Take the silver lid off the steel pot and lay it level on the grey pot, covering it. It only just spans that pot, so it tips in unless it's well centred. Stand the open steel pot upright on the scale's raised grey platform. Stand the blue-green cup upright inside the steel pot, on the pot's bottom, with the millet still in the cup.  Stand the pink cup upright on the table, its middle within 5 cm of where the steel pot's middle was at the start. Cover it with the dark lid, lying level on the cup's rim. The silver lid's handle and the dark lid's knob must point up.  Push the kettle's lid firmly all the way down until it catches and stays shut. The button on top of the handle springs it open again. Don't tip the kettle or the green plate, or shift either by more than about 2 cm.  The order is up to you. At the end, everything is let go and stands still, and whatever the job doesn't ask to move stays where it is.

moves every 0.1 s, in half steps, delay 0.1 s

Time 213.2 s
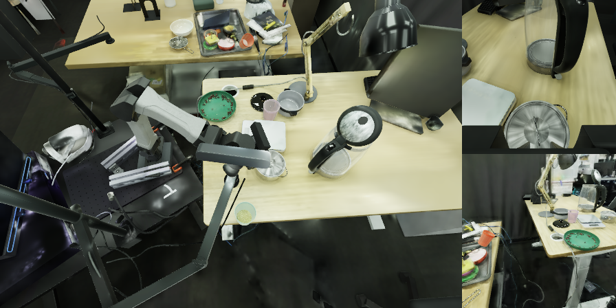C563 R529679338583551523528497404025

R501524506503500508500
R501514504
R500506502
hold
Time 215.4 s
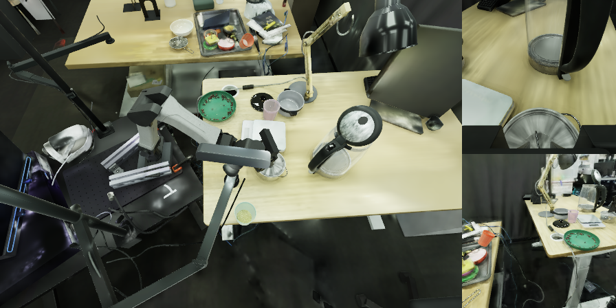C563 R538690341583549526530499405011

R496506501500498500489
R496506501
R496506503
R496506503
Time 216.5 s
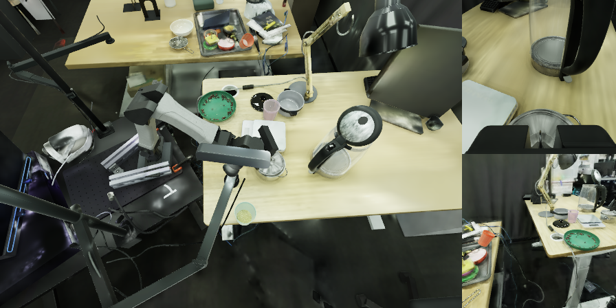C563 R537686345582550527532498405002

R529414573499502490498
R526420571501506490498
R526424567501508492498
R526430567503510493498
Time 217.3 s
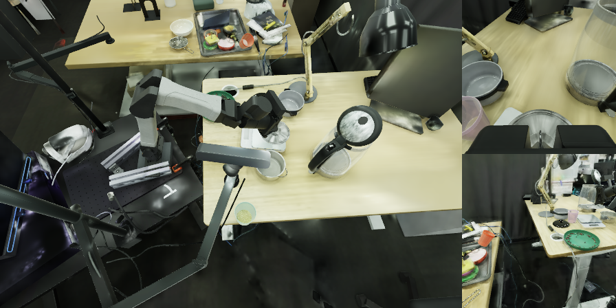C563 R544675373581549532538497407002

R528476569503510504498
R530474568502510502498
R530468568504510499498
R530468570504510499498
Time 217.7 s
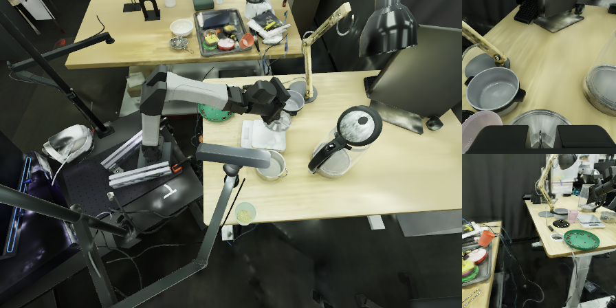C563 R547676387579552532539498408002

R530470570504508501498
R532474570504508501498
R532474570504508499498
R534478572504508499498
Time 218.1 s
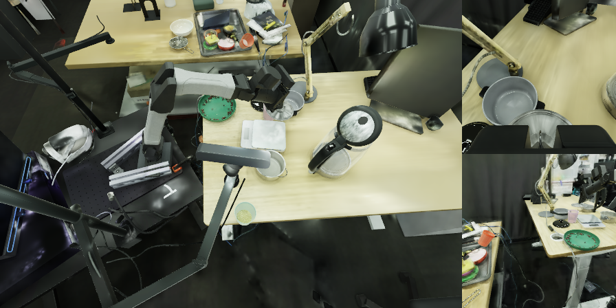C563 R551675400577555533540499408002

R534480568504506499498
R527480545504508497498
R525484535504508497498
R526486529504508497498
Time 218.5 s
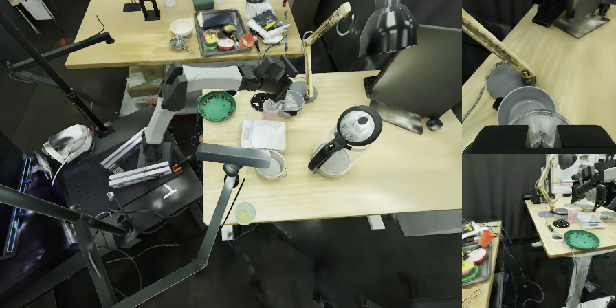C563 R554676410576556533541499409002

R529488530504508497498
R520490529504506497498
R518490524504506497498
R517488518504506497498
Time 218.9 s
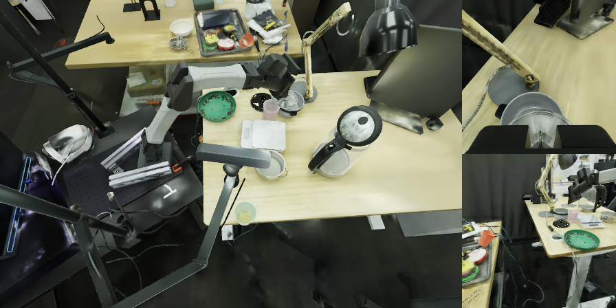C563 R557678415576556533541499409002

R518486512504508497498
R518488510504508497498
R516490510504508497498
R516490512504506497498
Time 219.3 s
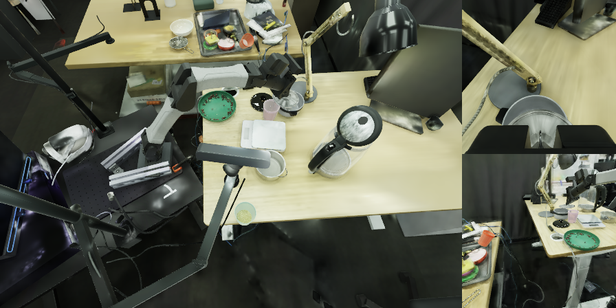C563 R559679417576556533540499409002

R514488510504506497498
R511484507504506497498
R507480505504506497498
R507478503504506497498
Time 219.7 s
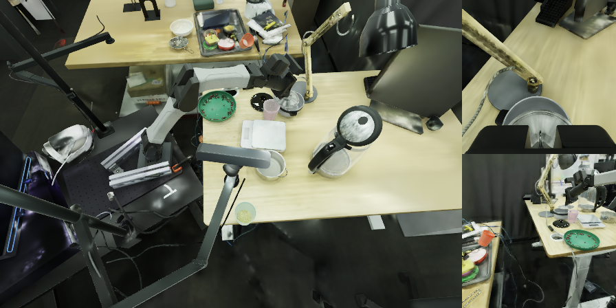C563 R560681418576556533540498409002

R507478503504506497498
R507478503504506497498
R507480503504506497498
R504484501504506497498
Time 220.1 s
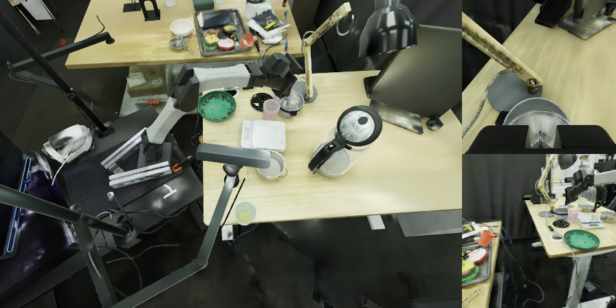C563 R561679418577555532539499408002

R502490500
R502496500
R502496500
hold
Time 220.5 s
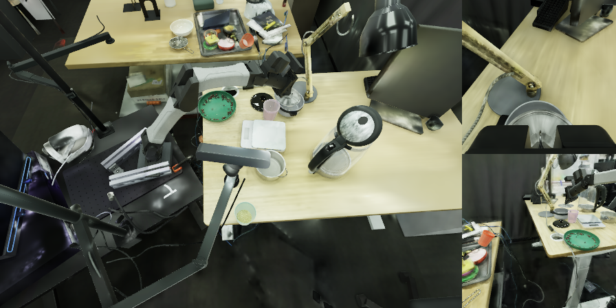C563 R561678418578554531537500407002

hold
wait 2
R511504508503498493498
R525508517505498489498
R531520522506496487498
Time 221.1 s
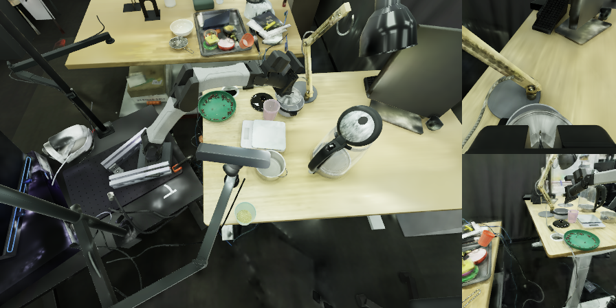C563 R564676419581550532537500407002

R529536522505496491498
R518534516503496495498
R510532511
R505524507
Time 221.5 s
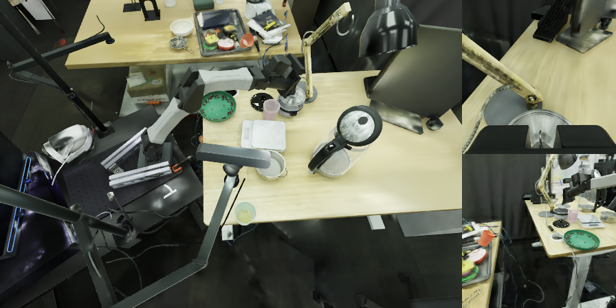C563 R567681422582546533538500407002

R503524508
R499526506
R497532505499498506498
R494538503497498508498
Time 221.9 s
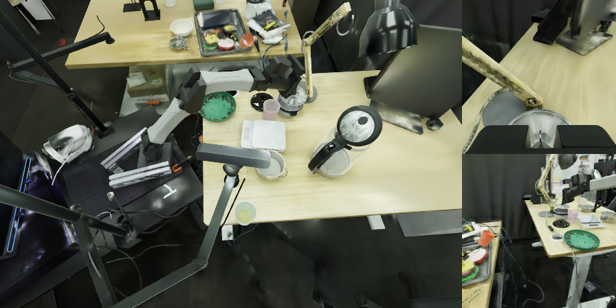C563 R569682422583544534538500407002

R495540505497496508498
R497532505499498506498
R499518504
R499506504
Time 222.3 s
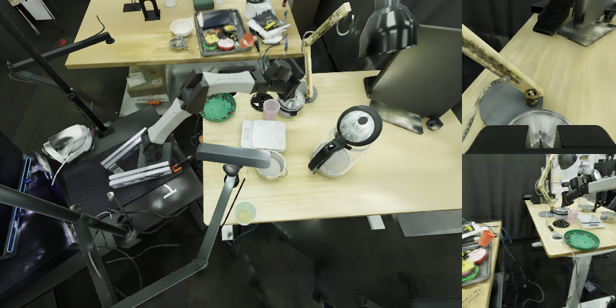C563 R568687422581548533538500407002

R499502504
R498502502
R498502502
R498502502
R498502502
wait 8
R500502500500498500520
R500502500500498500520
R500502500500500500517
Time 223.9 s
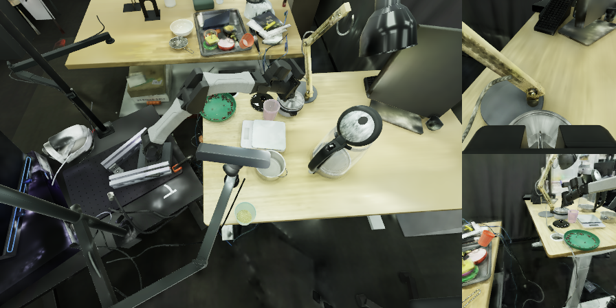C563 R568687423581548534538500408025

R500504498
R500504498
R500504498
R499504496
R499504496
R500504498
R497482496499500496500
R497460496501500494500
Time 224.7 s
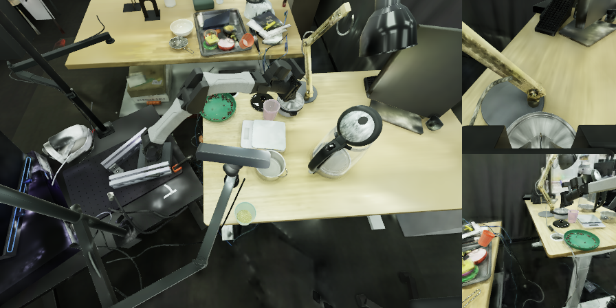C563 R568687423581548534539500408022

R494440487501504494500
R490416475501510496500
R481406450500520498500
R478388428501532494500
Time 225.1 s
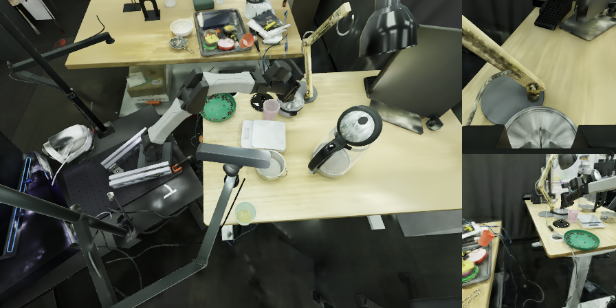C563 R566689421579553532537500407022

R474382415501540494500
R466398404502544498500
R467422396500548500500
R464446388499550504500
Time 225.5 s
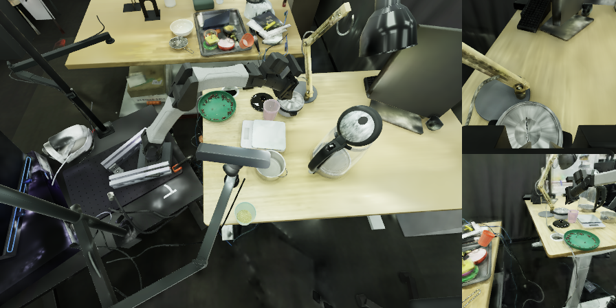C563 R560677412582554518521500402022

R464456388499550506500
R462454388501550504500
R462450390502550502508
R460446393502550502508
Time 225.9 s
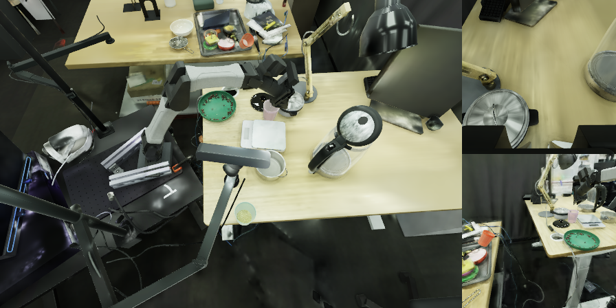C563 R555678399580560501502499400024

R462450392504550499505
R463456394504550497500
R460464393504550499500
R459470395504550501500
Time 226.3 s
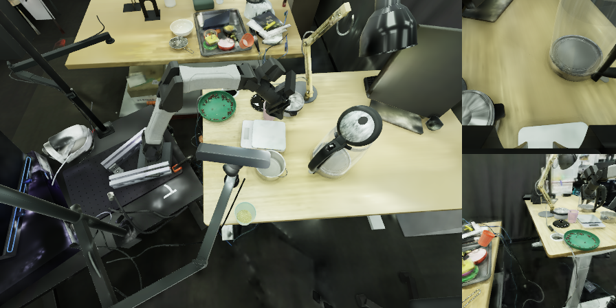C563 R548678384573565482477498403031

R461472396504550499500
R463474398504550497500
R465478398506548497500
R468480404505546495500
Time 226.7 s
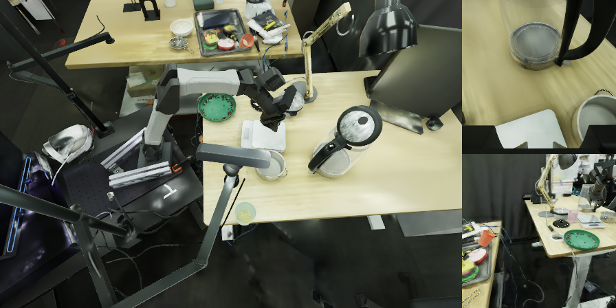C563 R543680370564570467456497410031

R475474427503534493500
R484480442501526494500
R489484453501520494500
R492490455501518494500
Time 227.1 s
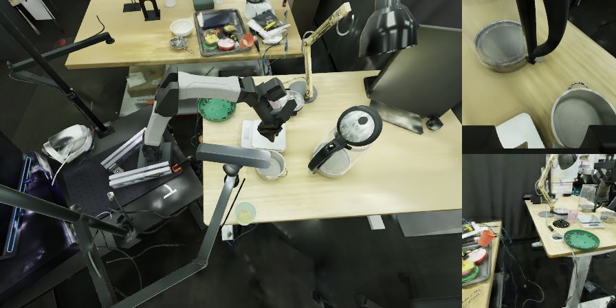C563 R541683362558571460445498416031

R494488458499514494500
R499490468499510494500
R503490475499508494500
R503496477497506496500
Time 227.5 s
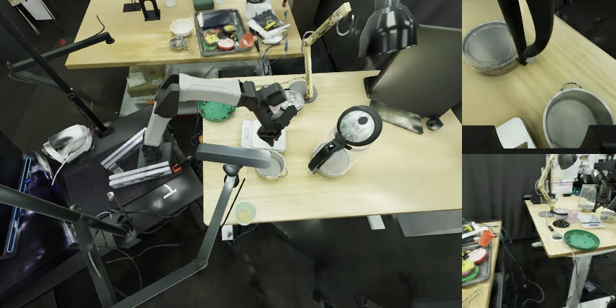C563 R542684358557571458441499419031

R503500477
R503506475
R503512475
R501516476
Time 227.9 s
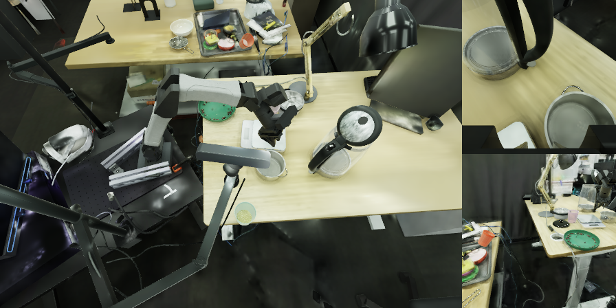C563 R543684358559569458441501420031

R497518478
R495516480
R495510480
R495508480
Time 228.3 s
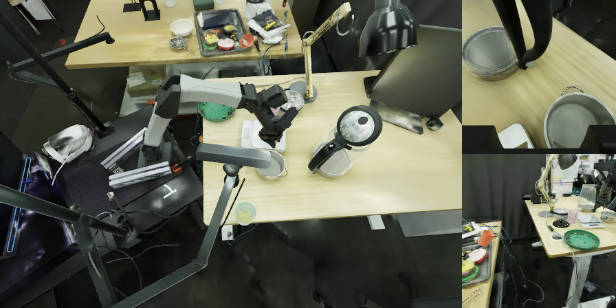C563 R543685357558569458440501420031

R495508480
R496506484
R499502490
R499502496
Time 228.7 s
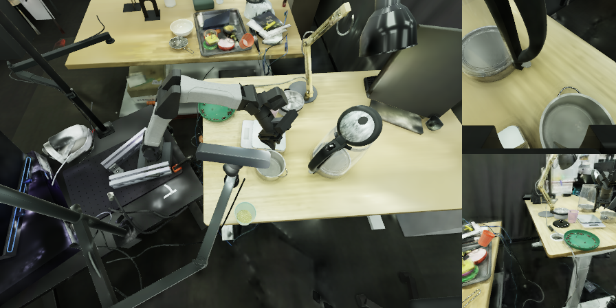C563 R543686355557569456439500421031

hold
hold
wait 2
R507516493
R516534488502498502500
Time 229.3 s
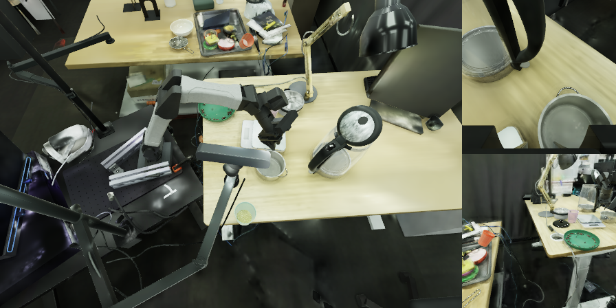C563 R543686355557569456439500421031

R520552481
R520562481503498506500
R518558487505496505500
R520550495505496505500
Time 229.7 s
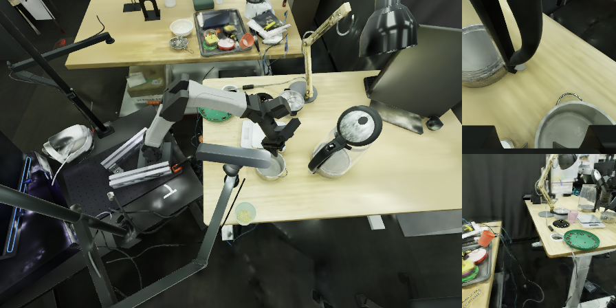C563 R547695350556569454438498422031

R512530502507494503500
R509512509506494499500
R512492510505496495500
R508490511506496497500
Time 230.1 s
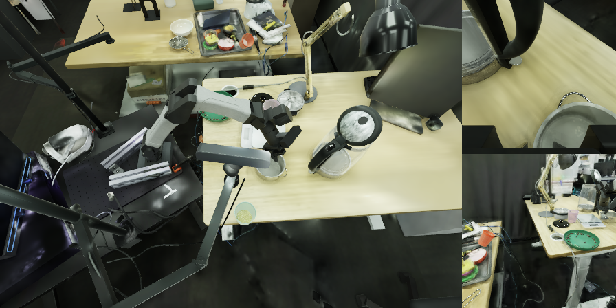C563 R548700349554570454438497421031

R506492511506496497500
R505492509506496497500
R505490509504496497469
R503490506504498497469
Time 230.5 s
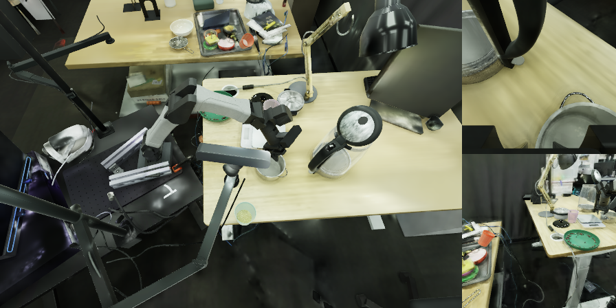C563 R548700350555571456439498421016

R503490504502498498485
R502490502502500498494
R503490504502500498494
R502490502502500498494
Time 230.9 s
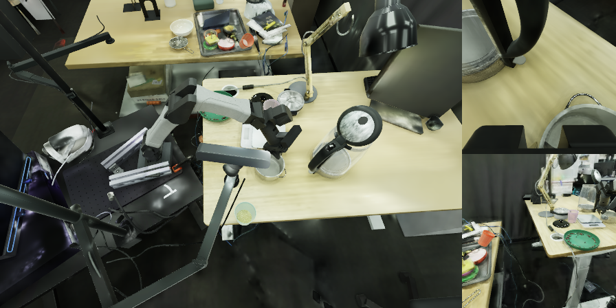C563 R548700350555571456439498420007

R505470503501500494494
R506448501500500488494
R507420503502498486494
R505396505502498484494
R501382522500484486494
R504374540498472486494
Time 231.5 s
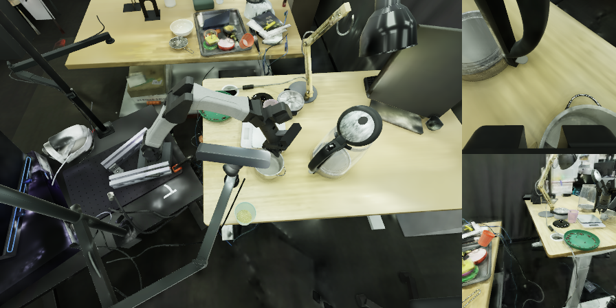C563 R547696351556572459441500419006

R497382553497460490494
R495394563497452492494
R490412574495446495494
R489422576495444497494
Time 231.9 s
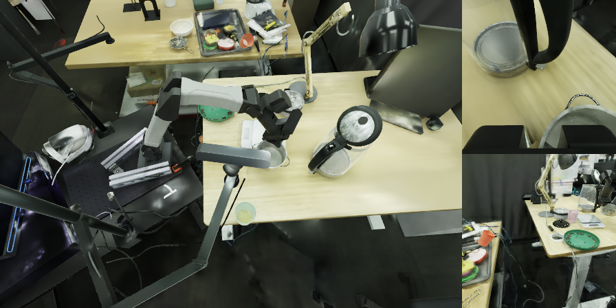C563 R545683358563572473459502409006

R484430575495444497494
R484434573495444497494
R484440573495442495494
R484446575495442493494
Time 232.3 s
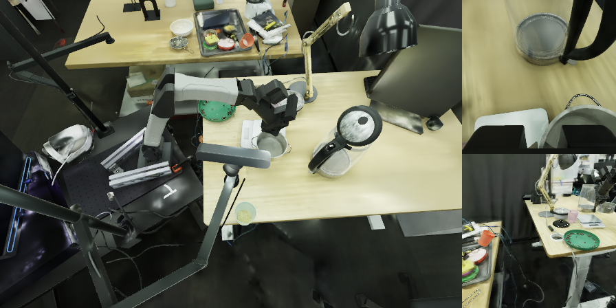C563 R543680367565575489482501402006

R483456577495442491494
R479466578495442493494
R475484576495444495494
R473500577495444495494
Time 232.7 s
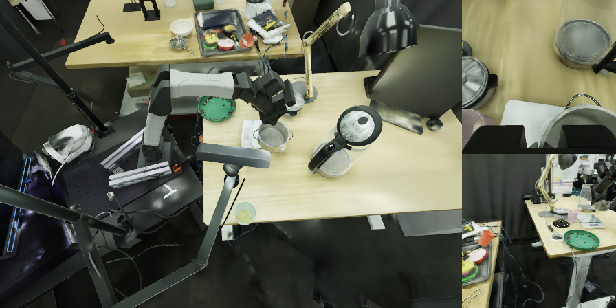C563 R540677379567574509513501401006

R470514575495444497494
R470518573495444497494
R477506554497458494494
R485512538497470492494
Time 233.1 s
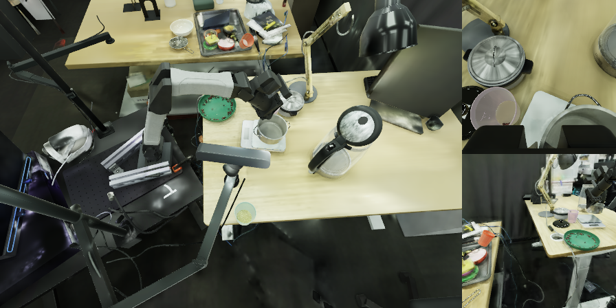C563 R537682389561575526538502407006

R489520524497480494494
R486524518495486497494
R488518516495490497494
R492516513497492494494
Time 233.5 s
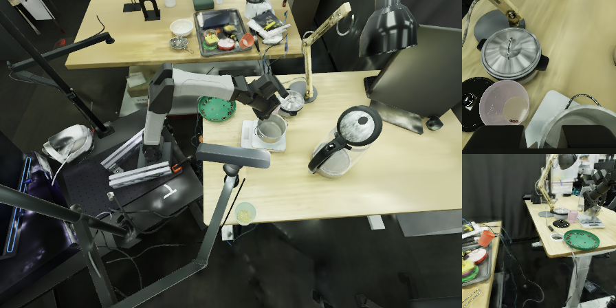C563 R536686391560574530544501410006

R494514513497494496494
R491514509495496497494
R495512509
R493516507
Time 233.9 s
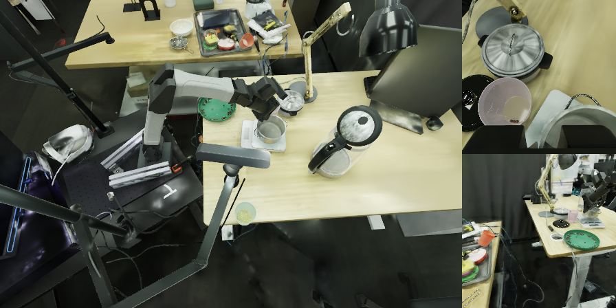C563 R536689392560573532546501411006

R493516507
R495514507
R495508507
R495506507
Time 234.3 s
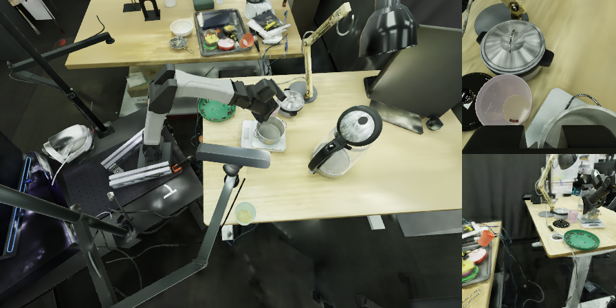C563 R536691392560573532546501411006

R495506507
R495506507
R495504507
R495504507
R495504505
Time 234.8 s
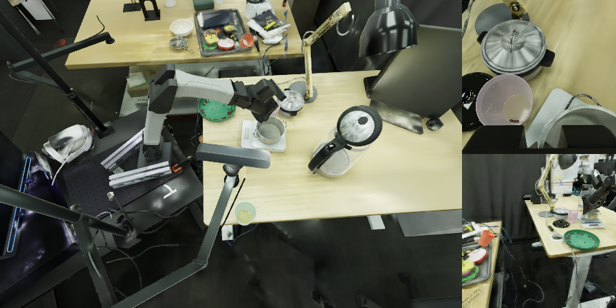C563 R535691393560573532547501412006

hold
R501496496
R501494494
R501494496
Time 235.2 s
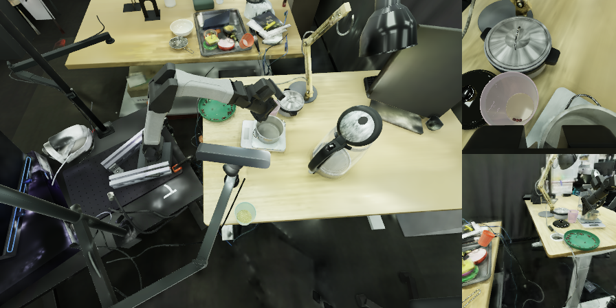C563 R535692394560574532548500412006

R501494496
R502494498
R502494498
R500494500
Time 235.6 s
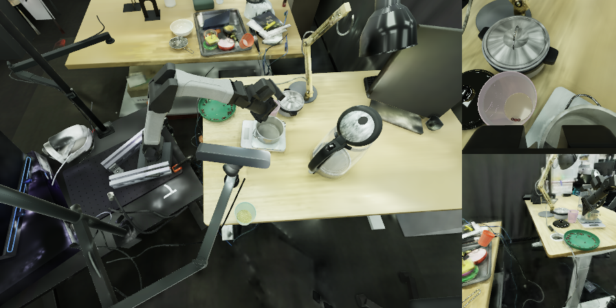C563 R535692393560574531547499412006

R500494500
R500494500
R500494500
hold
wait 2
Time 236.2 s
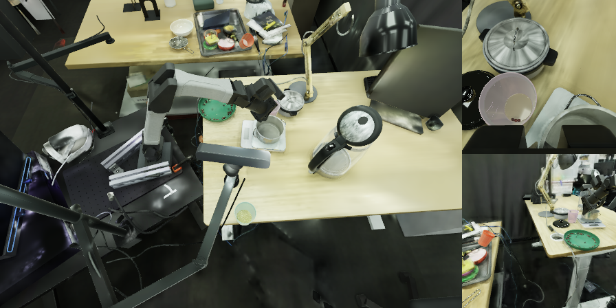C563 R535691393560573531547499412006

hold
R500504500
R500510500501500504494
R500510500501500504516
R500508500501500504516
R500508500500500502515
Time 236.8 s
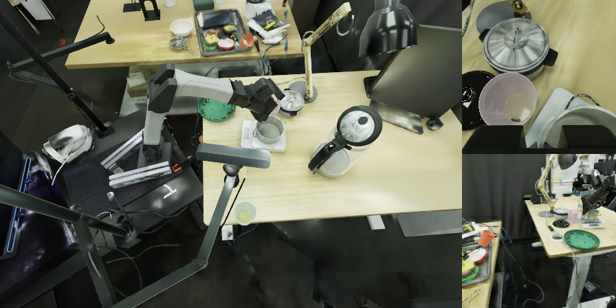C563 R535691393560573531547499412025

R500506500
R500488498502500500500
R500470498503500495500
R500444498505500489500
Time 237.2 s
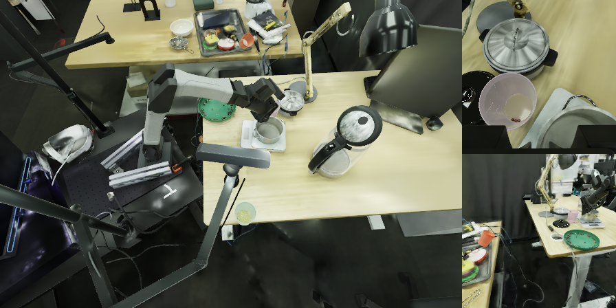C563 R535690393561573531547499412022

R498426498504500485500
R496422503504502487500
R497426505501502494500
R493440523496506503500
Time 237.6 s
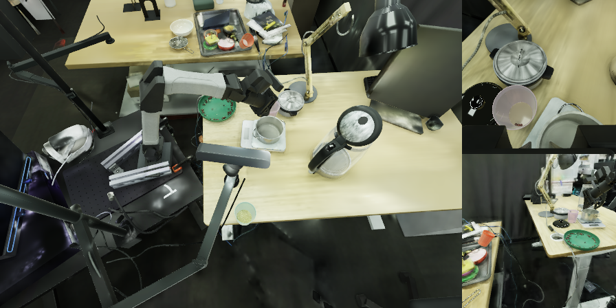C563 R534678393566568532547497412022

R495440547495510505500
R496450569495512505500
R497470575495516505500
R502508572493520505500
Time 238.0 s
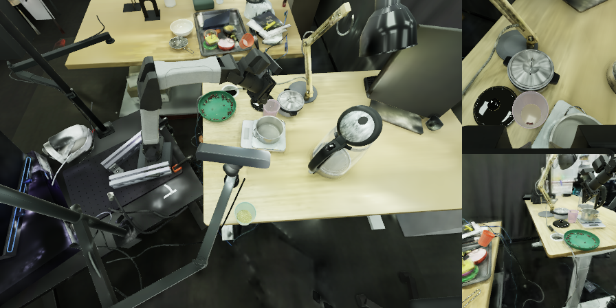C563 R531665402567569529546493411022

R507540566493522507500
R510550545493520509500
R518556528495516509506
R525554517497514505506
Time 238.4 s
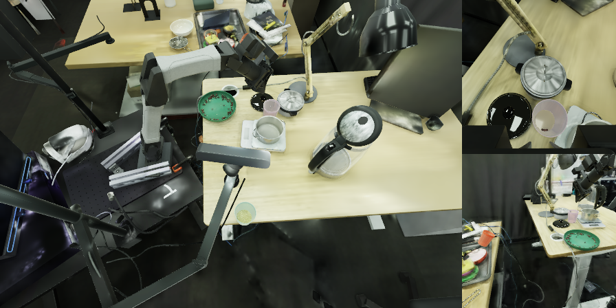C563 R530668411568570522541490409024

R527554518499510504500
R521552521499508506500
R517556518499506508500
R518552516501504506500
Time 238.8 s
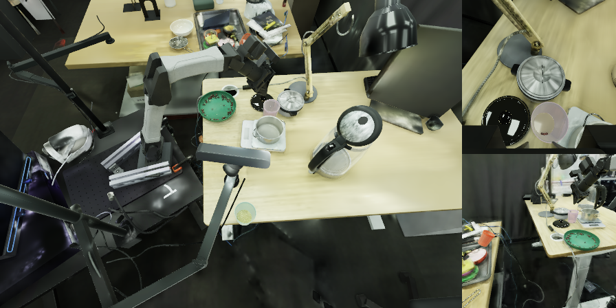C563 R532671412569570519538488408028

R520548513501504506500
R516554512499504508500
R514562510499504510500
R516560510499504510500
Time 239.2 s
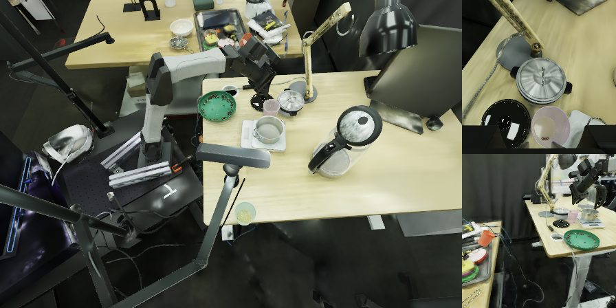C563 R534672413570568520537488408028

R511554508499504510500
R507552507499504510500
R507548507499504508500
R507546507499502508500
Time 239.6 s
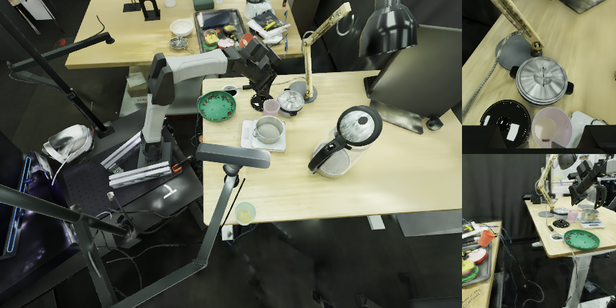C563 R535673414570568520537489408028

R505548505499502510500
R503548506499502510500
R503542506499502510500
R501526504499502506500
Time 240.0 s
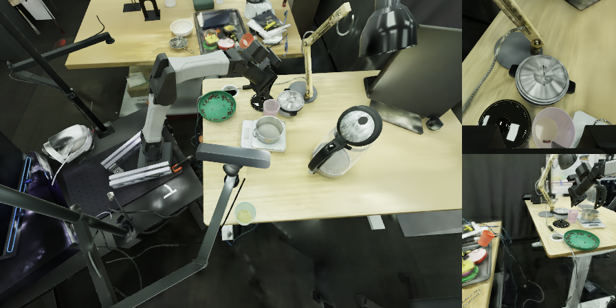C563 R535678414568571519537489408028

R500508502
R500496502
R500494502
R500494502
